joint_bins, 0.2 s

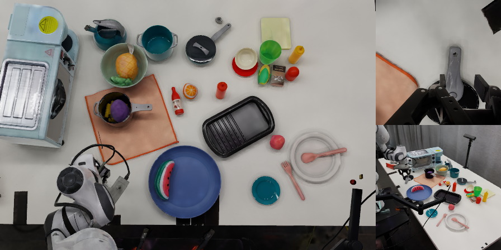R joints 19 1 11 -152 0 154 -25, 365 216 68, 0 0 -100, -83 56 0, 47. Camera 302 -82 1384, 21 1 -98, 2 -100 0

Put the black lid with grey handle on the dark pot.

128 132 128 127 126 132 129 139
